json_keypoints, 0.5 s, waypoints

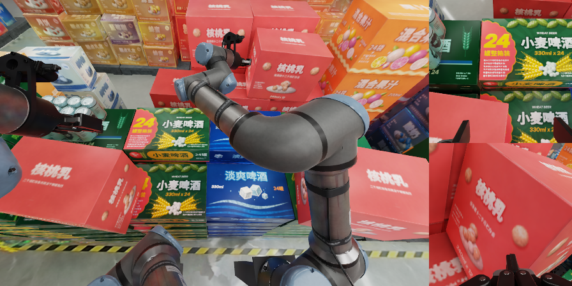R 871 -214 1204, 55 -69 -46, -60 -72 36, 0. L 374 309 1321, 46 -2 -89, -1 -100 1, 88. Camera 90 -10 1671, 56 -4 -83, -4 -100 2
{"right": {"points": [804.7, -130.9, 1259.3, 877.3, -206.9, 1200.4, 865.1, -221.4, 1207.7]}, "left": {"points": [318.6, 311.2, 1427.0, 373.5, 255.5, 1321.3, 374.7, 363.0, 1320.1]}}

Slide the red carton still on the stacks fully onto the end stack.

{"right": {"points": [890.9, -154.6, 1243.0, 963.3, -231.8, 1185.4, 951.0, -246.0, 1192.6]}}
